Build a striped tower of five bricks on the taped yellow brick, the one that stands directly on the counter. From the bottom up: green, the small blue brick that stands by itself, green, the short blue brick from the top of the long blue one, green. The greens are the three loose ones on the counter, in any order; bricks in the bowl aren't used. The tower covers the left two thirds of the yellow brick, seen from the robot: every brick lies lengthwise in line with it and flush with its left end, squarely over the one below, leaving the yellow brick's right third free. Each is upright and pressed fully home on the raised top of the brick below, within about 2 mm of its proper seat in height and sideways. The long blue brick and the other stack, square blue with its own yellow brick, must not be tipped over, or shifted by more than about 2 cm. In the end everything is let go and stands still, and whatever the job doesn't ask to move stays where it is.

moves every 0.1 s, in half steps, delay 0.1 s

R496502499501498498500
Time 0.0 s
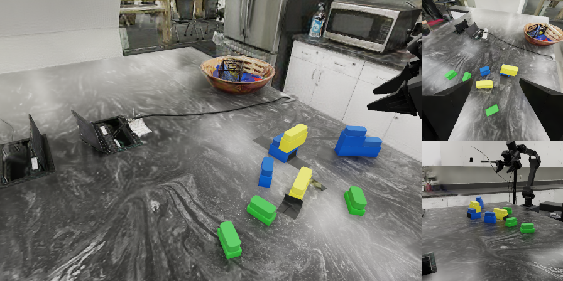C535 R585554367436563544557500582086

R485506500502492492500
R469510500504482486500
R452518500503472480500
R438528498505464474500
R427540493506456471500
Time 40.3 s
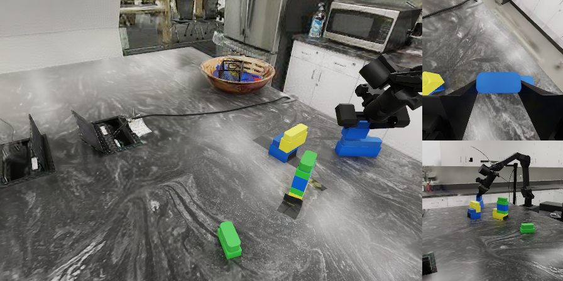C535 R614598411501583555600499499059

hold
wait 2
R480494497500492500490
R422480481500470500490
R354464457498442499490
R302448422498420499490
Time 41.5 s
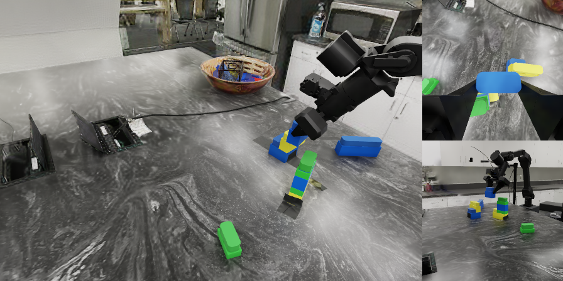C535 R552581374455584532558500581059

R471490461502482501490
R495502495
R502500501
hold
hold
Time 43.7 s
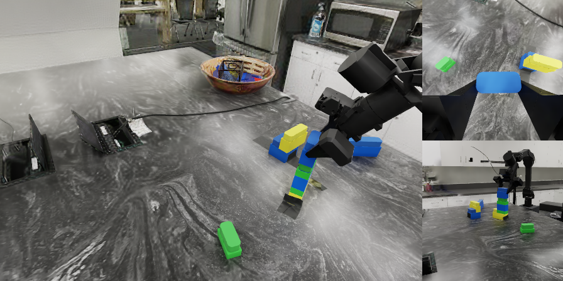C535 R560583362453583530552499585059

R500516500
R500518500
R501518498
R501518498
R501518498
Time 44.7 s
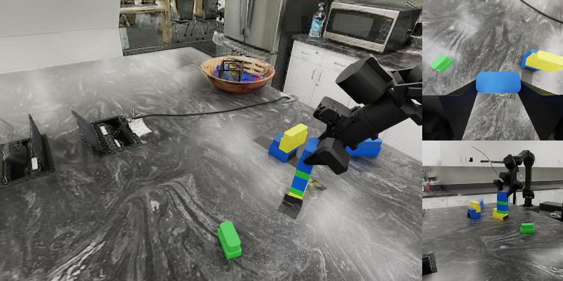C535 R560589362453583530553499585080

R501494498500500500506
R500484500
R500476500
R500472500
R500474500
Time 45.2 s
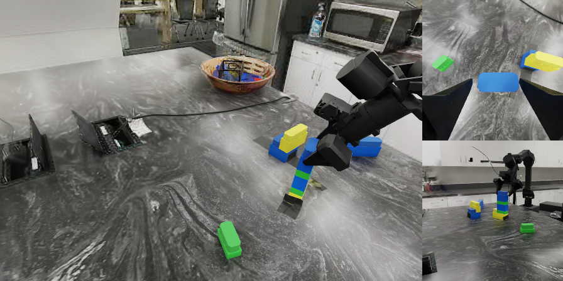C535 R560585362453583530553499585086

R500474500
R499474498
R497474497500494500500
R497476497500490500500
R495478495499484498500
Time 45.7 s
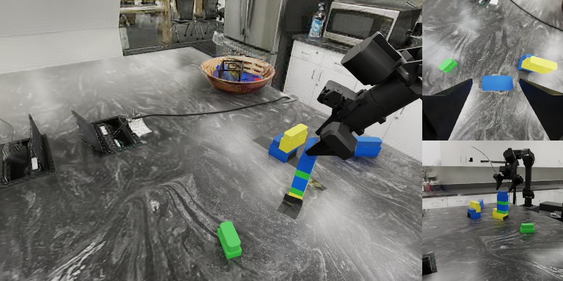C535 R560578362452583529550499587086

R494478492499482496500
R494476492499480498500
R493476494501480498500
R492476492501480498500
R494478492501480498500
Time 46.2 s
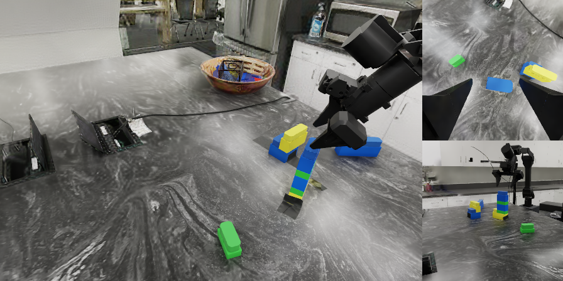C535 R558573361450584521537499593086

R495488495500488500500
R498496499
hold
hold
hold
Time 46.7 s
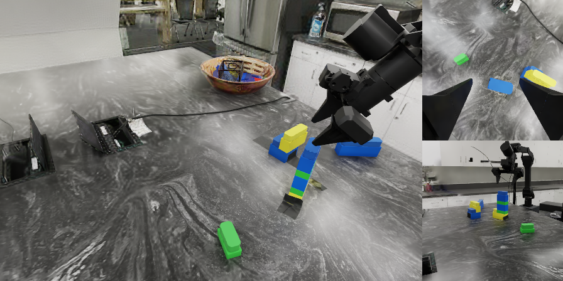C535 R557570360449584517530499595086

R485508494498496499500
R450532478500482500500
R408562457500466500500
R378592432500450500500
R367612410500444500500
R374622398501442502500
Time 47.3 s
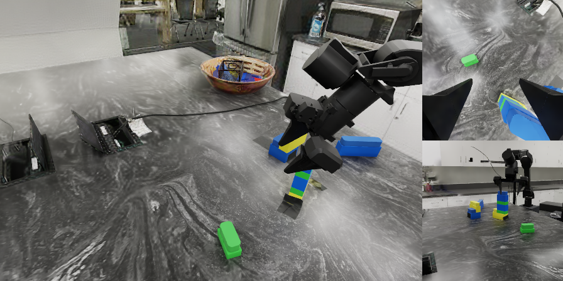C535 R535588348446584500499500600086

R398620396501448504500
R425602409501458504500
R457564443499474502500
R482524476499490502500
R495506495
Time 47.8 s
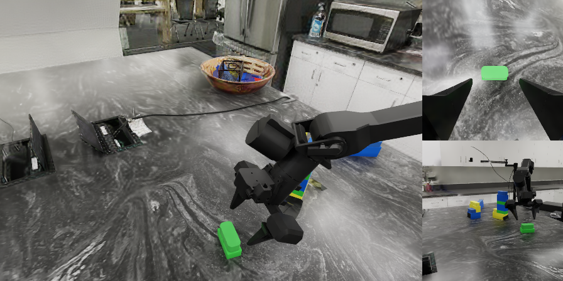C535 R519609329447583484469499595086

R500500500
hold
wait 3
R496510499
R493522496
R491528494
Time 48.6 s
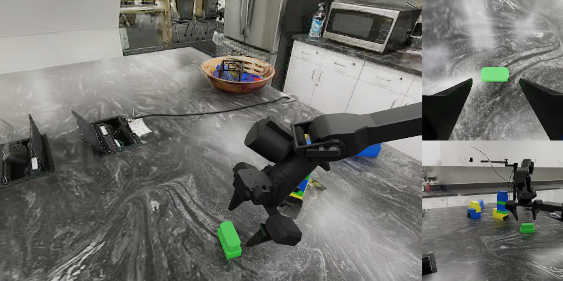C535 R519611329447583484470499595086

R491526494
R491524495
R491524495
R493516496
R493512496
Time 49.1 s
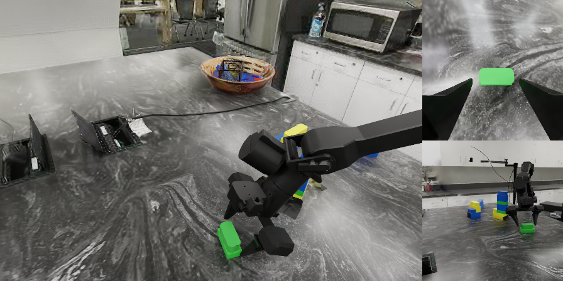C535 R516617328447583484470499595086

R491512495
R490514497
R491514495500502500493
R493512496500500500493
R494510498
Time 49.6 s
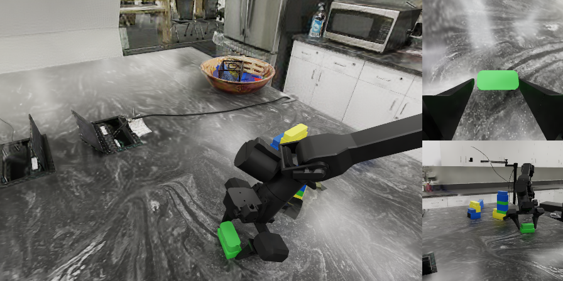C535 R515620327447583484470499595078

R496506499500500500460
R498502499500500500460
R498498499500500500460
R500500500500500500460
R500498500500500500460
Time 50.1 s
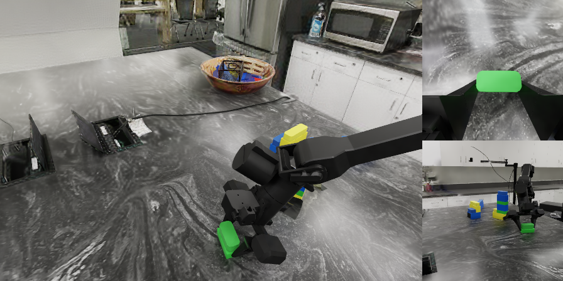C535 R514621327447583484470500595058

R500500500500500500460
R500490500
R500482500
R500478500
R500480500
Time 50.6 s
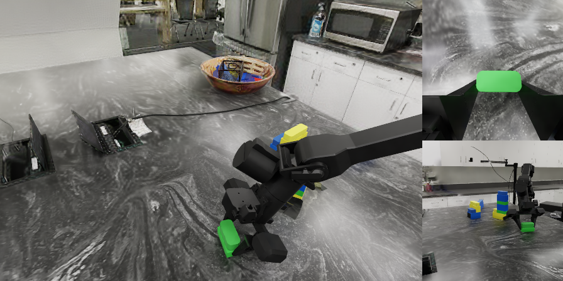C535 R514619327447583484470499595058

R500480500
R500480500
R500486500
R500494500
hold
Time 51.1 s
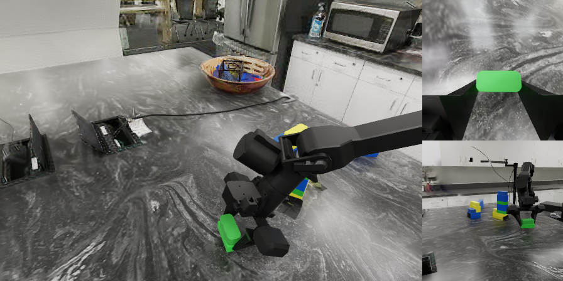C535 R514615327447583484470499595058

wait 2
R507486514500506500490
R524454548501524498490
R551416595501548498490
R582388628499566498490
R608376639498576499490
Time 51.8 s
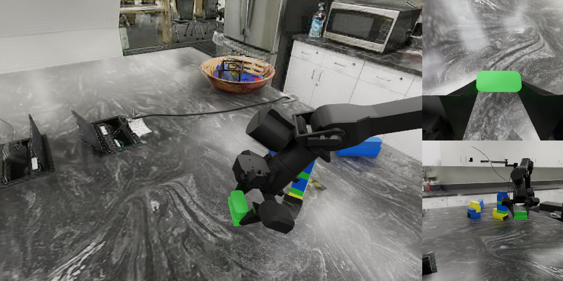C535 R521603340445584496492499600058

R629378630498578499490
R632390610499572502490
R614416578501558504490
R575450545501536504490
R533482517500514500490
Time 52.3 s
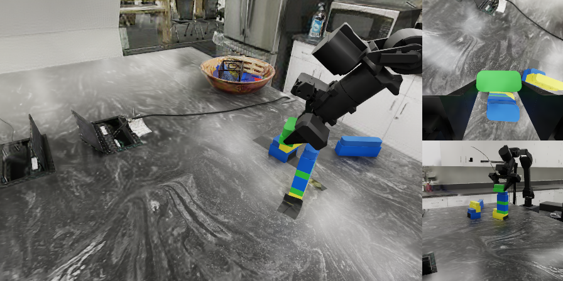C535 R550575368451582530551499586058

R507500504
hold
hold
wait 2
R508502494
R518504488
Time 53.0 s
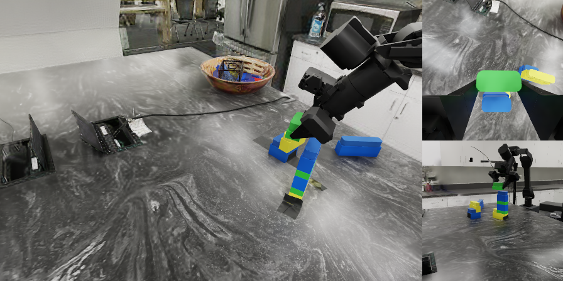C535 R552575368452583529552499586058

R524506488
R522504487
R522502487
R522504487
R515504492
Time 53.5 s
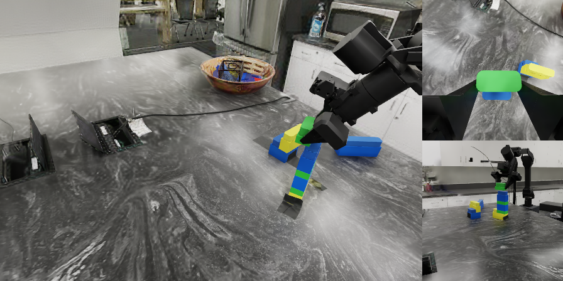C535 R557576364452583529551499586058

R514504495
R515506492
R515506492500502500490
R508510494
R505514497
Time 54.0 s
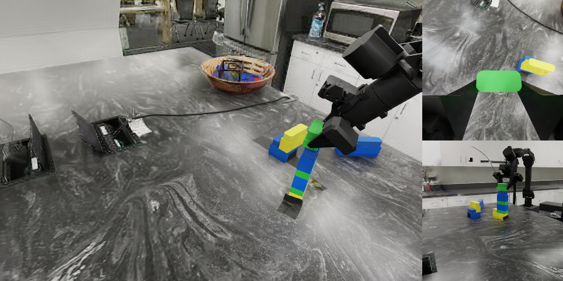C535 R560577362452583530552499586058

R504512501
R504510501
R502510501
R500510500
R502510501
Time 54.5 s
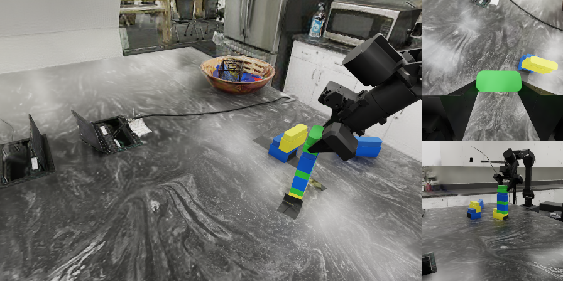C535 R560580362452583530552499586058

R502512501
R502510501
R500512500
R500512500
R502510499
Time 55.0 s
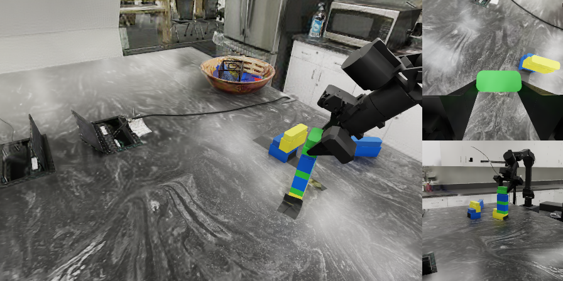C535 R560582362452582530552499586058

R502508501
R501510498
R502512501
R502512501
R502510501
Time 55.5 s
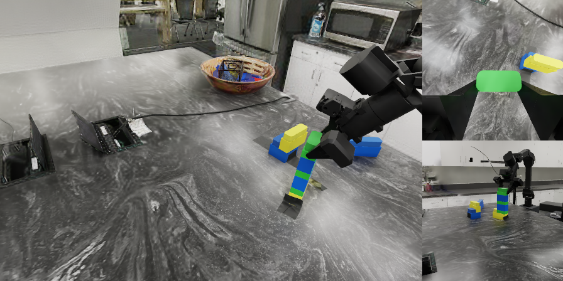C535 R560584362452582530552499586058

R501506498
R502506501
R504506501
R502506501
R502508501
R502506501
R502506499
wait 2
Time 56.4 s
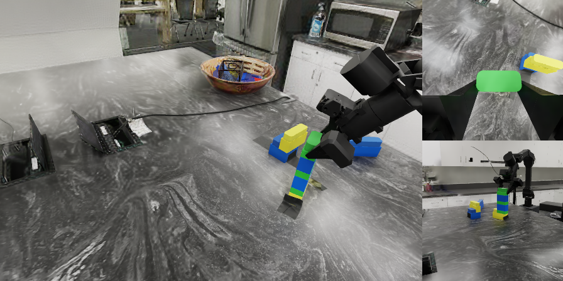C535 R560584362451582530552499586058

R500504500
R502504501
hold
R501502498500500500529
R500502500500500500529
R502498501500500500527
R500488500500500500506
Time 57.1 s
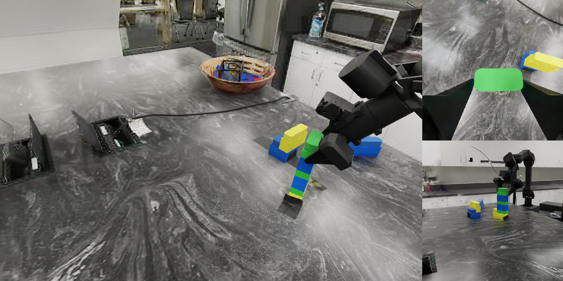C535 R561585362453583530552499585088

R498478499
R498470499
R500468500
R498466499
R498468501
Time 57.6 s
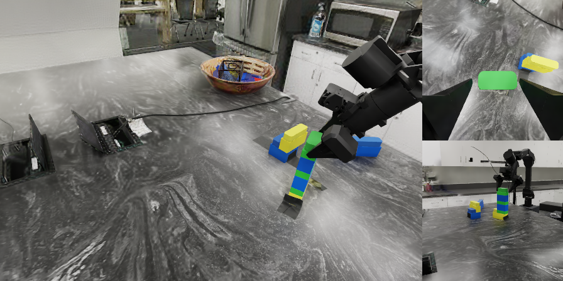C535 R561580362453583530552499585086

R498466499
R500468500
R499468502
R498468499
R500466500
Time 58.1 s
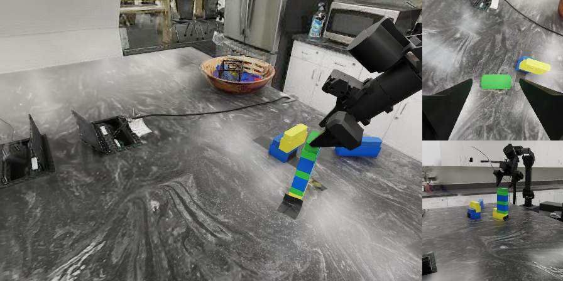C535 R561573362453583530552499585086

R501466502
R499468502
R500478500
R499492502
R498496501
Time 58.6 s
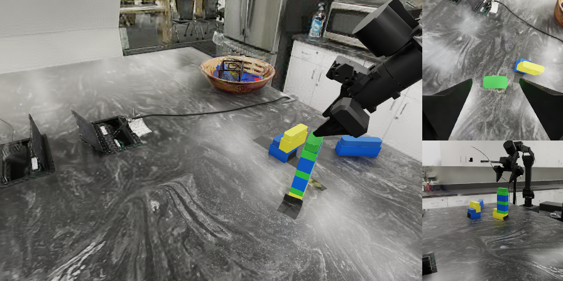C535 R561567362453583530552499585086

hold
R500494500
R501496498
R500496500
hold
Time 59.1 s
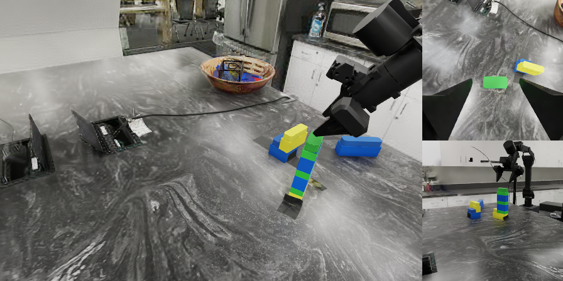C535 R561567362452583530552499585086

hold
hold
hold
hold
hold
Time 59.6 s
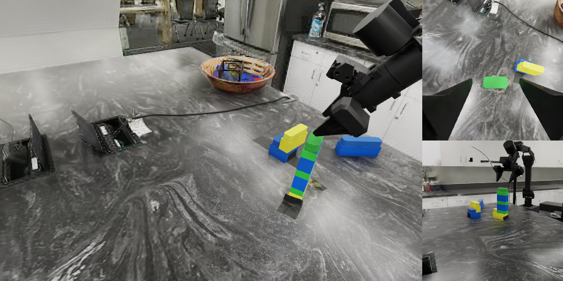C535 R561567362452583530552499585086

hold
hold
hold
hold
hold
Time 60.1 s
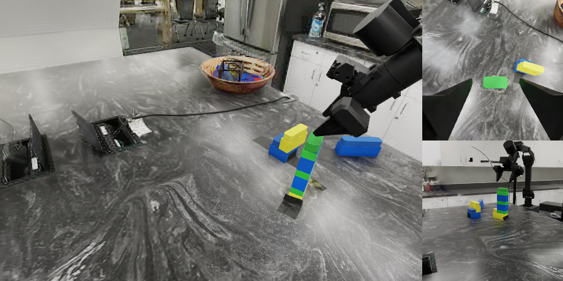C535 R561567362452583530552499585086

hold
hold
hold
hold
hold
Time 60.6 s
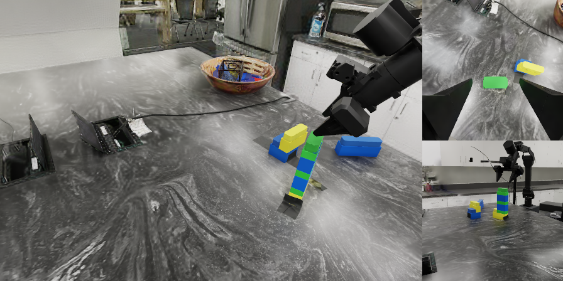C535 R561567362452583530552499585086

done
